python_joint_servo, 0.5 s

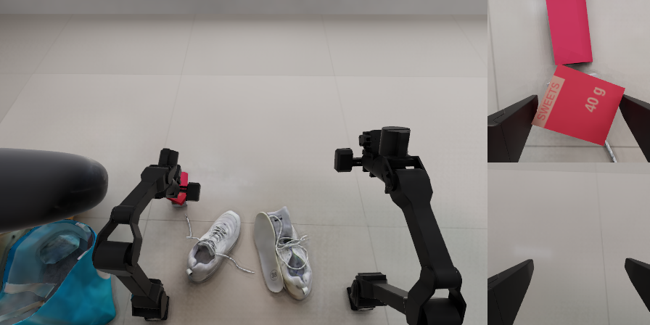R joints -1 71 74 -43 -1 -1, 358 -313 285, 77 0 -64, 0 -100 0, 86. L joints -7 100 66 -42 -3 -1, 360 274 57, 25 2 -97, -10 -99 -5, 72. Camera -87 34 954, 54 -1 -84, -4 -100 -2
right.servo_j([-0.010, 1.231, 1.290, -0.753, -0.010, -0.013])
right.gripper.move(0.086)
left.servo_j([-0.125, 1.748, 1.157, -0.732, -0.053, -0.012])
left.gripper.move(0.072)

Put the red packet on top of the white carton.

left.servo_j([-0.125, 1.753, 1.147, -0.720, -0.053, -0.011])
left.gripper.move(0.086)
